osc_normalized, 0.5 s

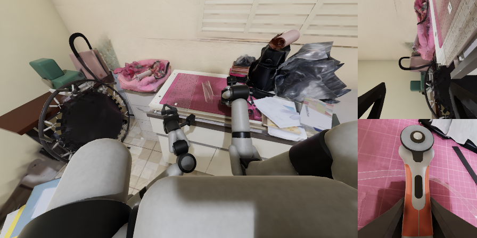R 619 -231 27, 72 -26 -64, -18 -96 20, 29. L 468 126 63, 94 34 -1, -1 0 -100, 77. Base. Camera 66 63 429, 70 1 -72, 0 -100 -1

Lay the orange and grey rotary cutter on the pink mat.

[-0.004, 0.008, -0.067, -0.005, 0.002, -0.011, 1.00, 0.000, 0.000, 0.000, 0.000, 0.000, 0.000, -0.73, 0.000, 0.000, 0.000]
